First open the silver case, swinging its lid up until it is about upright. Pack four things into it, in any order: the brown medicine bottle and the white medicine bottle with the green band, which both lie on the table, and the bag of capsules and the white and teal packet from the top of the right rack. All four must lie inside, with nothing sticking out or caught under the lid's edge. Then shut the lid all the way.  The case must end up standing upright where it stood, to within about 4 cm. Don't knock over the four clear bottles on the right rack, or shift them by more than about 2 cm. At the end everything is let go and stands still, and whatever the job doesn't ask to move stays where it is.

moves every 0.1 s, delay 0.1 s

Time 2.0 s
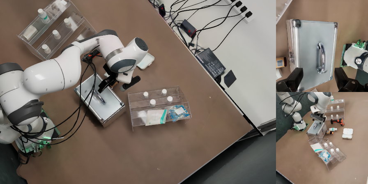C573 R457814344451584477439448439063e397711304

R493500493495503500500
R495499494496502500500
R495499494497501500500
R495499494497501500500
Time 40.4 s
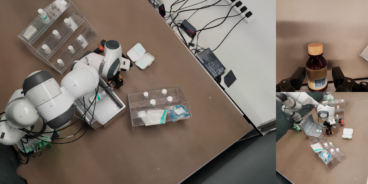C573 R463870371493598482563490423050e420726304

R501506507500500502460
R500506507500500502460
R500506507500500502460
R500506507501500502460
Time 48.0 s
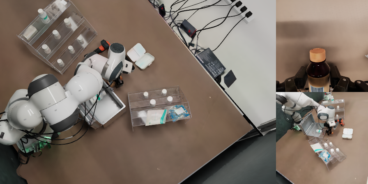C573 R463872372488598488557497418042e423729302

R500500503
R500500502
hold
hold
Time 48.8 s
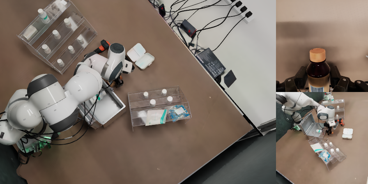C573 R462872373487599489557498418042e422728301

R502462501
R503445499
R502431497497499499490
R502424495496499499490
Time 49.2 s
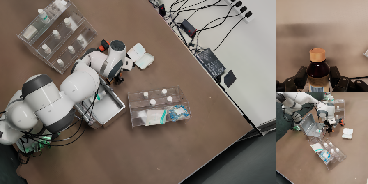C573 R463862375486599492557501418042e418724300

R502421495496499499490
R503421495496499499490
R502427487496498499490
R500434480496497499490
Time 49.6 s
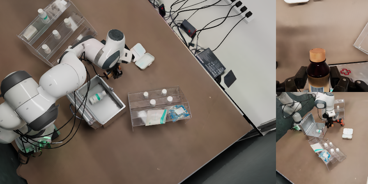C573 R462840376486599491557501418042e405715300

R499451469497496499490
R497469462496495499490
R492482446496493500490e474492470
R486490432496490502490e490503436
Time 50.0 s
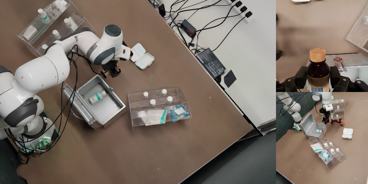C573 R460827370486599490561500421042e391708300

R485489424499488503490
R485484425504487503490
R484480428507487503490
R488488444509489501490
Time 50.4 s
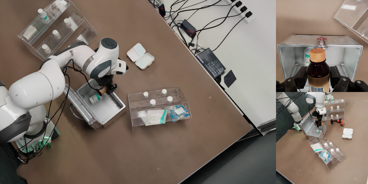C573 R454829345483596478570496429042e387709287

R492497459509492500490
R499512479507495498490
R505523493504497497490
R512532501503498495490e515507495
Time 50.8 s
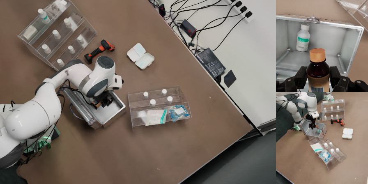C573 R448833330479596482575504434042e384713269

R517537504502498495490e520503507
R519540504501499495490
R521541503500500494490
R523541502499501494490
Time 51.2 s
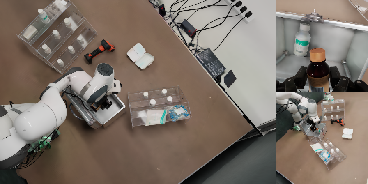C573 R446846331479597485576507436042e388714270

R522542501498500494490
R522541500498500494490
R522538501498500494490
R521531502498500494490
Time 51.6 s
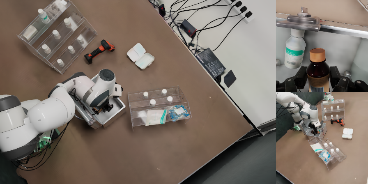C573 R446860331479597485576507436042e396714277

R520526503499501495490
R519515504499501495490
R518507505499501496490
R517502507500502496490
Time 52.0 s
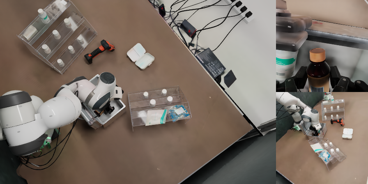C573 R447868329481597484577505436042e402716281

R517500507500502496490
R516500507500502496490
R516500508500501496490
R513500508501501497490
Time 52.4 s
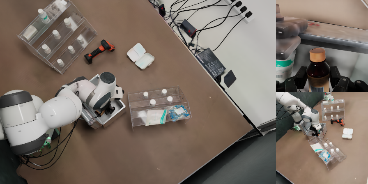C573 R449868329482597483577503436042e403716281

R508500507
R503501503
R501501501
hold
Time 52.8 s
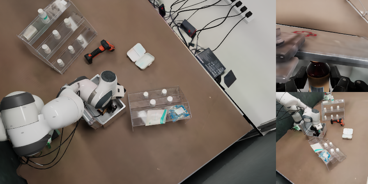C573 R451868331484597484576502435042e404717280

hold
R499499499500500500514
R499499499499500500514
R499499499499500500514
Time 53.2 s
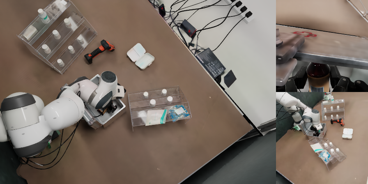C573 R451869332484598485576503435044e404718280

R499499499499500500510
hold
hold
hold
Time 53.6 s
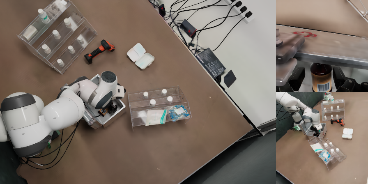C573 R451869332484598485576503435056e404718280

hold
hold
R499499498
R500499498
R500499498
R500499498
R500499498
R500499498
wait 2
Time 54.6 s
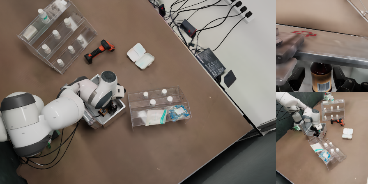C573 R451869331484597484576502435056e404718280

hold
hold
hold
R500476502
R501452502
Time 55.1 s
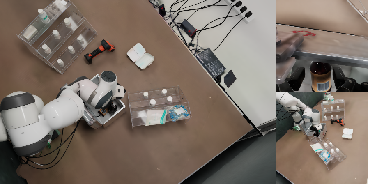C573 R451868331484597484576502435056e403717280

R503432501
R505424495
R506423493
R509421496503498500500
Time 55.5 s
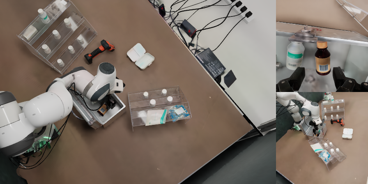C573 R450850333484597481575500434056e392712278

R522424496509503499500
R533426494515507498500
R548433486520512496492
R558438480524515495492
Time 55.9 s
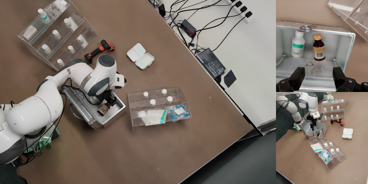C573 R455830331485597483573499431055e384712271

R545455483520511496493e490522455
R529470489514506498500e495518466
R514483495509502499500
R509490499506500499500
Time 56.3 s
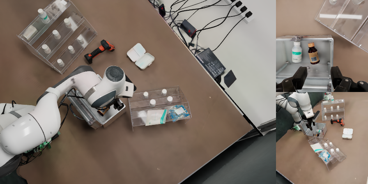C573 R466819327487599498564507424048e381716262

R509492498505500499500
R509493498504500499500
R509493497504500499500
R507495497504500499500
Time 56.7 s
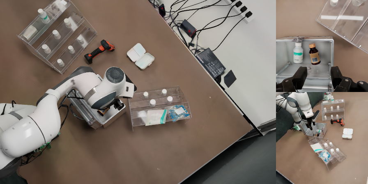C573 R466818328487599501564509424048e381717260

R504497497
R502499498
hold
hold
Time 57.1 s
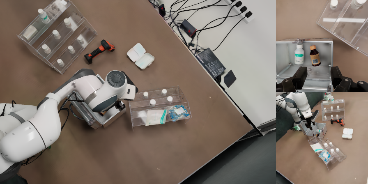C573 R468817327487599505564512424048e381719257

R500501498
R500501498
hold
hold
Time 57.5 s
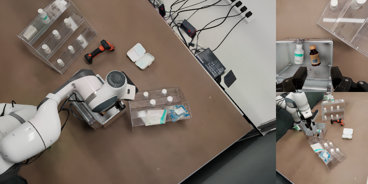C573 R468817327487599504564512424048e381719257

Re506507493
Re511516482
Re517526472
R500500504e521534465
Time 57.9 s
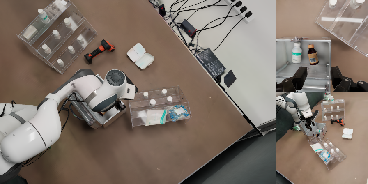C573 R468817326488599501566509425048e382720256

R500499505503502501500e523541461
R500499504503502501500e523544462
R500499503503501501500e523545465
R500499503
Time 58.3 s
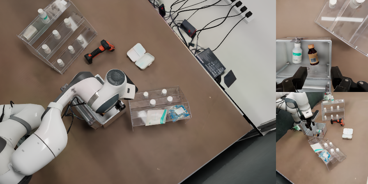C573 R468817326487599502565510424048e388729247

hold
hold
R501499497497500499500
R502500496496500499500
